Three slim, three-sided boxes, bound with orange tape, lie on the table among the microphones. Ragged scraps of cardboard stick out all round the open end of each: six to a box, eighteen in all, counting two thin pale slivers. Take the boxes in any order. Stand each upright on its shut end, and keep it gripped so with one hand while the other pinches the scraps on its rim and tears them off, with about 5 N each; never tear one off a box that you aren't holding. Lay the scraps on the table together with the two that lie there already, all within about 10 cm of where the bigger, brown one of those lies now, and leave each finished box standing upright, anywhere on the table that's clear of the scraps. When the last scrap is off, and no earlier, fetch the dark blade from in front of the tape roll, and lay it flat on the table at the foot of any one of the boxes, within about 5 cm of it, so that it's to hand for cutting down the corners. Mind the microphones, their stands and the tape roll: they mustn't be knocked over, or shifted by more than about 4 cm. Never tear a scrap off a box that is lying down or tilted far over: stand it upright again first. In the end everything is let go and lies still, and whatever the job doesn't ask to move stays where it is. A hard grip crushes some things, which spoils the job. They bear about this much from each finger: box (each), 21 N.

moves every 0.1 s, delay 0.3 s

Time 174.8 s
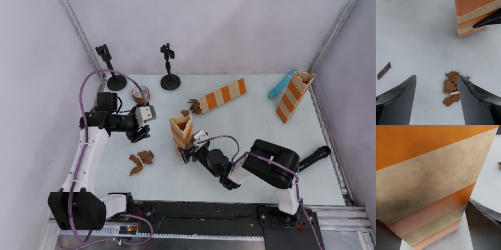C558 R488718364434504575575499566073 L457686366568565534531517406053

R505513500497500495500 L550471503488502497500
R505513500497500495500 L557493507492500498500
R505513500497500495500 L554511504494498499500
R505513500497500495500 L548514508498497500500
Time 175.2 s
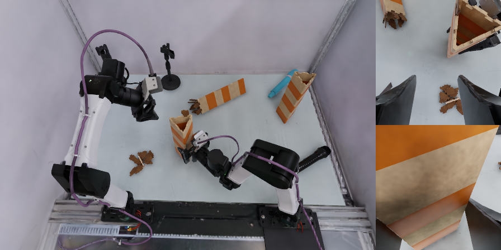C558 R488718364434504575575499566073 L469665370575563520523504403053

R505513500497500495500 L538515510500495500500
R505513500497500495500 L532514511501496500500
R505513500497500495500 L524510507502498500500
R505513500497500495500 L519503503502500500500
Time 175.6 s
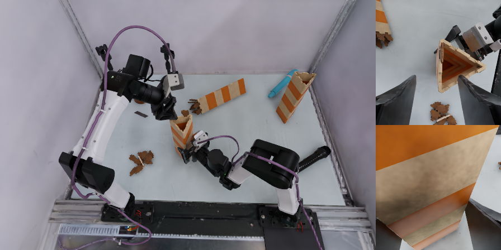C558 R488718364434504575575499566073 L485667368577563512518497402053

R505513500497500495500 L512500502
R505513500497500495500 L508500502
R505513500497500495500 L505500504
R505513500497500495500 L504501504
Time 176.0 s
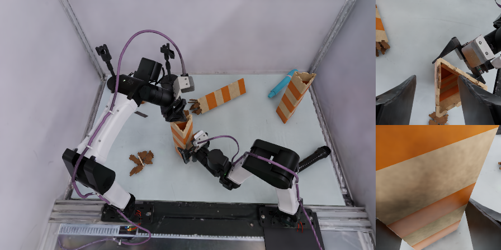C558 R488718364434504575575499566073 L492670368577563512518497402053

R505513500497500495500 L504501504
R505513500497500495500 L504501504
R505513500497500495500 L504501503
R505513500497500495500 L503500502
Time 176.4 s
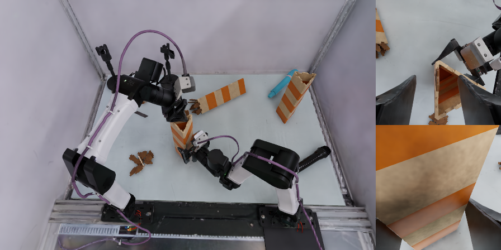C558 R488718364434504575575499566073 L493670368577562512518497402053

R505513500497500495500 L501499502
R505513500497500495500
R505513500497500495500
R505513500497500495500
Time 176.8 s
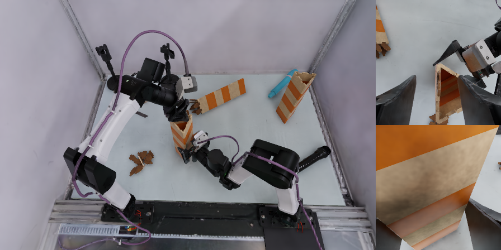C558 R488718364434504575575499566073 L494670369576563513519498402053

R505513500497500495500
R505513500497500495500
R505513500497500495500
R505513500497500495500
R505513500497500495500
R505513500497500495500
R505513500497500495500
R505513500497500495500
R505513500497500495500
R505513500497500495500
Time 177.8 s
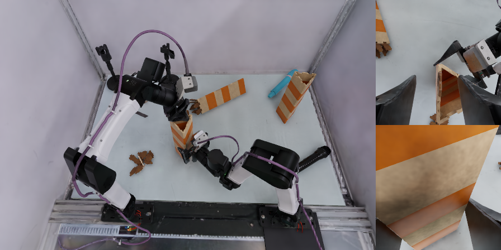C558 R488718364434504575575499566073 L494670369576563513519498402053

R505513500497500495500 L500500499500500500460
R505513500497500495500 L500500499500500500460
R505513500497500495500 L500500499500500500460
R505513500497500495500 L500500499500500500484
R505513500497500495500 L500500499500500500491
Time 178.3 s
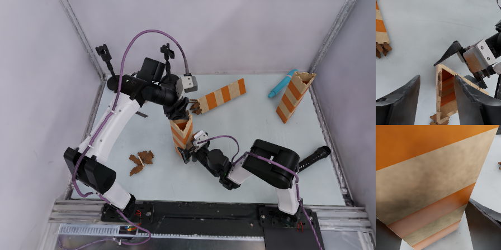C558 R488718364434504575575499566073 L494670369576563514519498402029

R505513499497500495500
R505513499497500495500
R505512500497500495500
R505513499497500495500 L497499508501485500499
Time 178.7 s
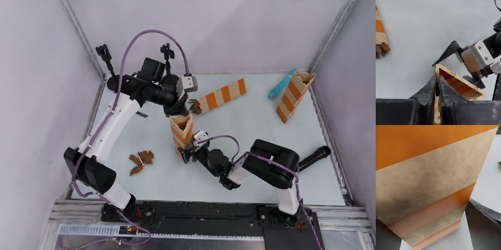C558 R489718364434505575575500566073 L494670369577563513519497402002

R505513499497500495500 L495497515501471500499
R505513499498500495500 L492496515501456500499
R505513499498500495500 L490494514501447501499
R505512499498500495500 L489491511501448501499
R505512499498500495500 L489487507500452501499
R505513499497500495500 L492475512501465498499
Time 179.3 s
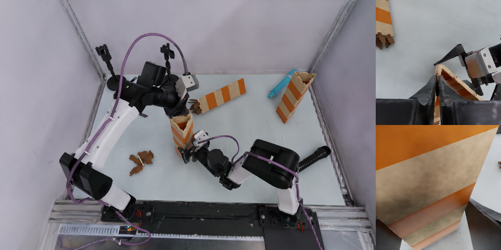C558 R489718364434505575575500566073 L494670370569564533544498410002

R505513500497500495500 L494464518502476497499
R505512500497500495500 L484477528501487496499
R505513500497500495500 L475505532497494497499
R505513500497500495500 L454545529489496498499
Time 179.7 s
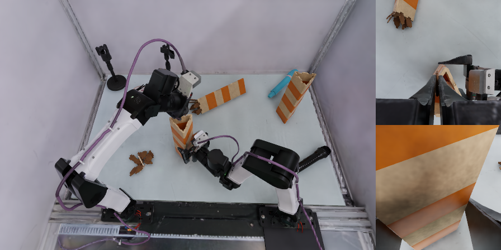C558 R489718364434505575575500566073 L494666371554565553570500429002

R505513500497500495500 L446562525486497497499
R503505500499500497500 L445569509486498495499
R500497500500500499500 L447563495488499493499
R500491500 L451555480492500492499
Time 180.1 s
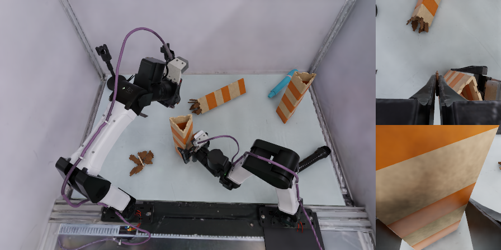C558 R489718364434505575575500566073 L484667381549565558579495439002

R500485500 L452550474494500492499
R500485500 L453552470496499492499
R500485501 L453555468495498493499
R499485502502500502500 L453559468495497494499
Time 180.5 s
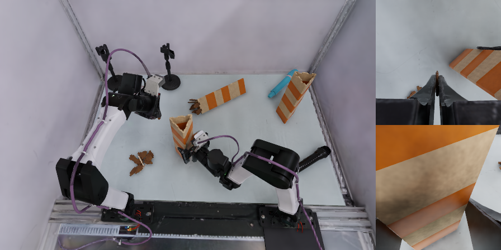C558 R489718364434505575575499566073 L463691380546574549584482448002

R498485502503500503500 L453559470496496495499
R498485502503500503500 L461558475498496496499
R498485502503500503500 L468557479499497496499
R498485502503500503500 L484548483499499496499
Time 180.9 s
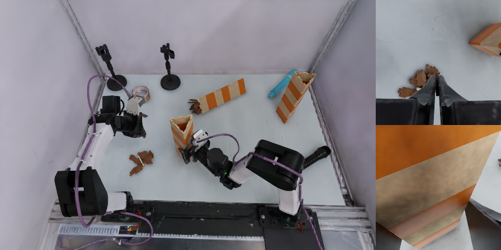C558 R489718364434508575575499566073 L445710370545577545587473459002

R498485502503500503500 L495541486498500496499
R498487502503500503500 L503525492499502496499
R498487502503500504500 L505512496501503496499
R498487502503501504500 L504504499502502497499
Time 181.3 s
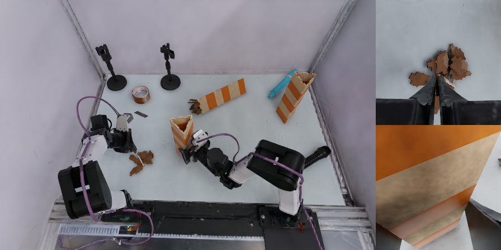C558 R489718363434509575575498566073 L434729362542579544590469468002

R498487502502501504500 L504503497501502497499
R498488502502500504500 L505504494499502496499
R498488502502500504500 L505504493499502496499
R498488502502500504500 L505504493498501496499
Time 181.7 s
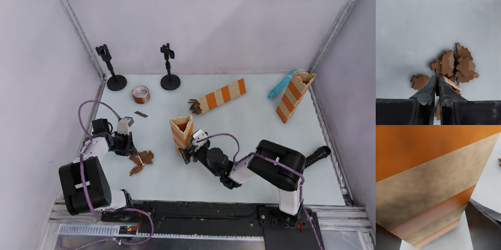C558 R489718363434510575575498566073 L434732363543578545590470467002

R498488502502500504500 L504503494498501497499
R498488502502500504500 L503502497
R498489502502500504500 L502501498
R498489502502500504500 L501501498
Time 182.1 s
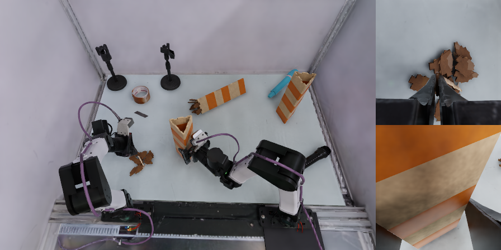C558 R489718363434510574575497567073 L434732362545577545589468466002

R498489502502501504500 L500500498
R498489502501501504500 L500500498
R498489502501500504500 L500500498
R498490502501500504500
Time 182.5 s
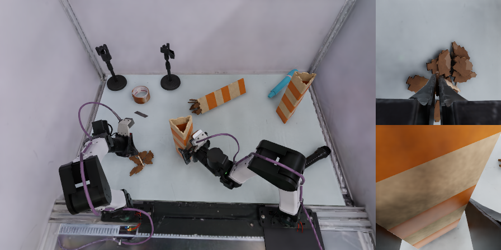C558 R489718363434510574574497567073 L435732362546577544588467466002

R498492502501501504500
R497495501501500503500
R498496501
hold
hold
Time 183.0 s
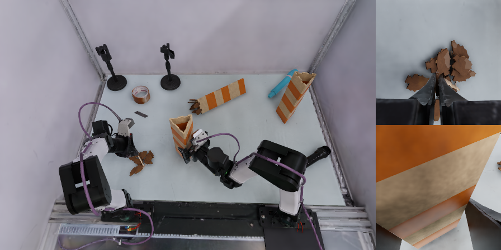C558 R489715364434507574575498567073 L435733361547577543588466466002

R500503500
R500504500
R500504500
R500504500
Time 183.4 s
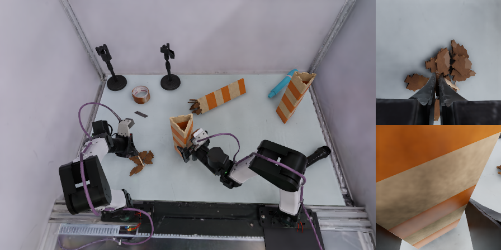C558 R488714364434505575575498567073 L435733361547577543588466466002

R500504500
R500504500
R500504500
R506494501499499498500 L499500501500500501525
R512484502498498498500 L500500501500500501525
R533479507499497499500 L505484506500501500521
R554473514501497501500 L511469511
R576486518500499500500 L531459532504507501500
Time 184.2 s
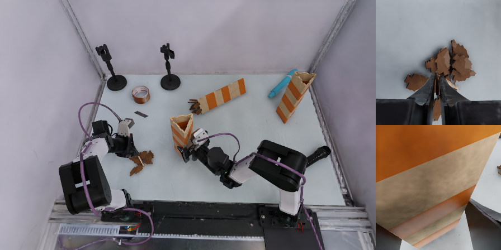C558 R489714364433506574574499567073 L435733361547577543588466466024

R585504517498499497500 L549457550509512501500
R584513513497498495500 L565467557510516502500
R582514510497497496500 L568480559508515502500
R580512509497497496500 L567487562508513503500
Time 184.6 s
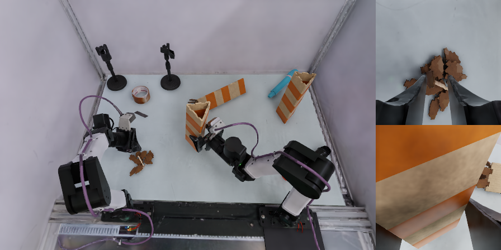C558 R506703371436500577577500564073 L440725366548576543586468461026

R579511508498497497500 L567486565510512504500
R578513506498497497500 L568485567513512504500
R577517504497497497500 L569484567514512505500
R576516503497497497500 L570486566514512504500
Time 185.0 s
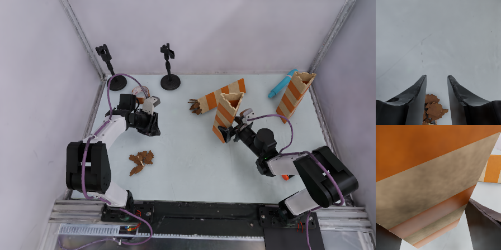C558 R535703380442501582582501558073 L462719382556575536576471441026

R574516505497498497500 L571487565514512504500
R565516507498498497500 L572489562514512503511
R556512511501499497500 L572491559515513503511
R536517507501498497500 L573492558517512502508
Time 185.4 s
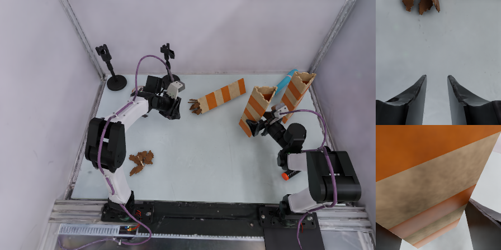C558 R565705386450502586586502550073 L484715401559573535566481428026

R521524502500498498500 L573492558519512501500
R506519497500497498500 L573492557523510499500
R501509497501497498500 L574493555526509497500
R500500497502498497500 L560503539522506497500
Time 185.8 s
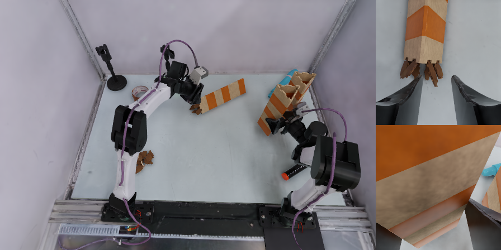C558 R585710390454504589589503546073 L507713421564567537556493417037

R500499497502498498500 L548509528518504497500
R500501497 L528506515512502498500
R501501497 L517495513510500498500
R501502497 L511484511510499497500
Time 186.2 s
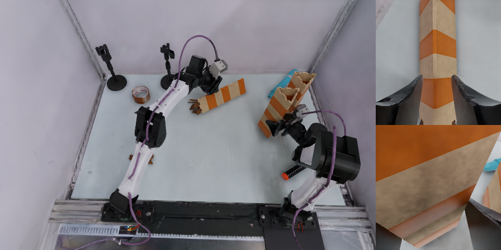C558 R586713390452505588588503547073 L529716435570557543546509412037

R500503497 L510480510510499497500
R499503498 L509483508508500497500
R499503498 L509485507507500498500
R499503498 L508487505506500498500
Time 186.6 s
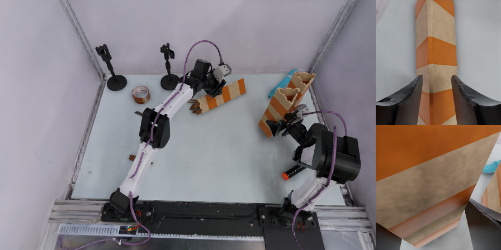C558 R586713390452504587588501548073 L531719436570556543546511412037

R499503498 L507489503505500498500
R499503498 L506497501
R499503498 L502501499
R499503498 L499504498
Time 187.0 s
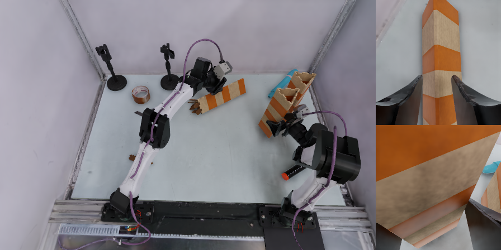C558 R586713390451504587587501549073 L532714439572551547547515413037

R499503498 L497505499
R499503498 L497505499
R500502499 L498502499
R500502499 L498499499
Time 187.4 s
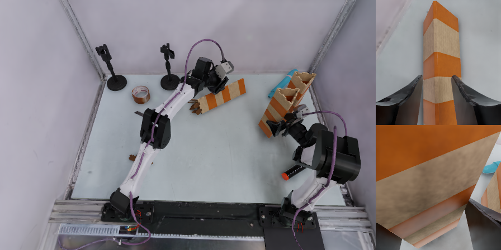C558 R586713390451504587587501549073 L534714439572550548546516413037

R500501500 L498499500
L498499500
L498497500
L499497500
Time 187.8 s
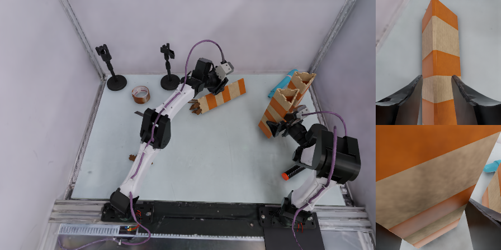C558 R586713389451504587587501549073 L534716438572551547546516413037

L500497499
L500497499
L500497499
L499497500
R500505500497500499500 L503499508512499505500
R500509500495500498500 L506501516523497510500
R500510500496500498500 L507515513521498508500
R500506502500500498500 L510519507515500504500
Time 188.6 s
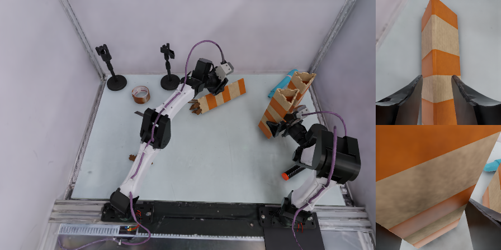C558 R586714389451505587587502549073 L533716439571551548546517413037

R500504503502500498500 L509514503509501500500
R500506503501500499500 L505508505507500499500
R501505502501500499514 L504505500503499497500
R501503502501500499513 L505505494500499497500
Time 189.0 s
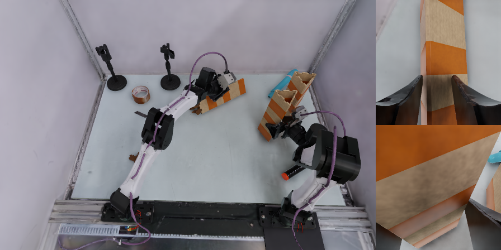C558 R586717388451509587587504549073 L534727439567552553544530415037

R501502502501500499511 L508505481496499495500
R500501502 L511505469491499494500
R500500502 L515505453486499492500
R500500502 L521506442483500491500
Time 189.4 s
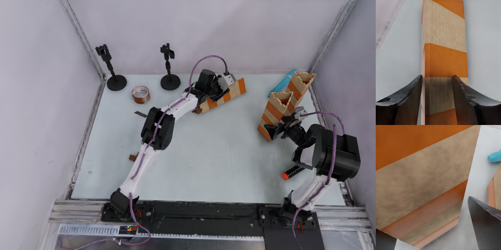C558 R586719389451509587587504549085 L535727440568548555545532417037

R500499502 L524506435481501490500
R500498502 L526506433481502490500
R500498501 L524506438482502490500
L522507443483503491500
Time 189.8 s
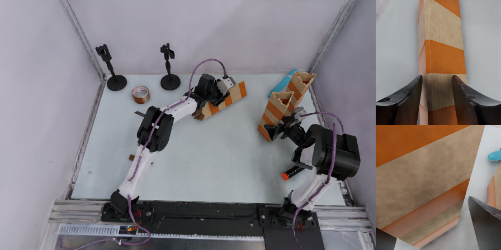C558 R586719389451509587587504549085 L535727430569549553549523416037

L517507454486503493500
L514508463488503495500
L511508473491503497523
L510509479492504498523
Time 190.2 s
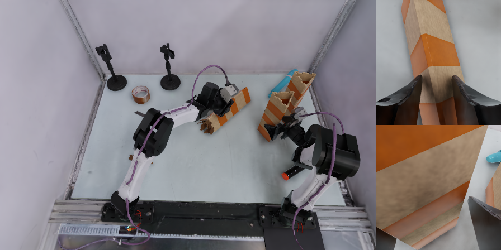C558 R586719389451509587587502549085 L539727415572551547551509414038

L509508483494504499517
L506504488496503499500
L506504488496503499500
L506504489496503499500
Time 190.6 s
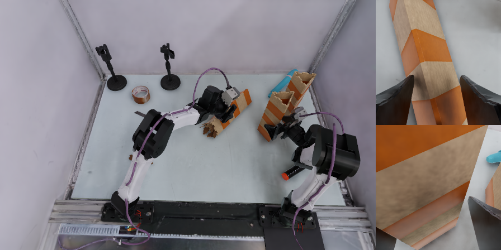C558 R586719389451508587587502549085 L541728409574551544550503414060

L506504489496503499500
L506504489496503499500
L505504490496502499500
L504505491497502500500
L502505493
L501505495
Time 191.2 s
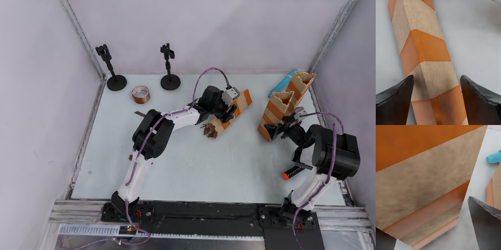C558 R586719389451508587587502549085 L541728409574551543550501413060

L499505498
L498505498
L498505499
L498505499
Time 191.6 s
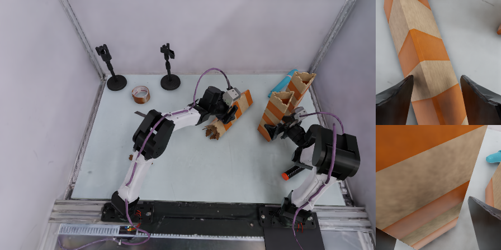C558 R586719389451508587587502549085 L543727407576551541548499412060

L498505499
L498505499
L498504499
L498504499
L498504499
L498504499
L499504499
L499503499
L499503499
L499503499
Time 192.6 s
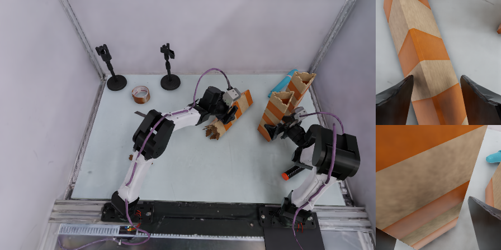C558 R586719389451508587587502549085 L542728407575551541548499412061

L499503499
L499503499
L499502500
L499502500
L499502500
L499502500
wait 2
R501499494499499501500 L498495498499500501500
R503497487498498501500 L497489497497500502500
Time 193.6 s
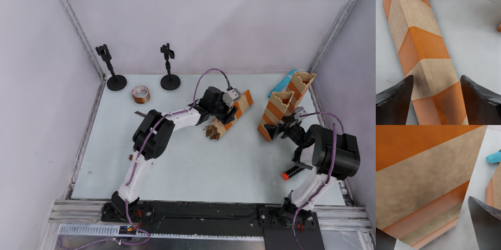C558 R586719389451509587587503549085 L542728407575552541548499412061

R505493475497497502500 L498469499499500501500
R506487463497497502500 L503446502501500498500
R509474454501498500500 L490429498500495498500
R511467450503499498500 L475415494499491499500
R508467449502497496500 L454417489500485499500
R503471450499494495500 L437426488503480499500
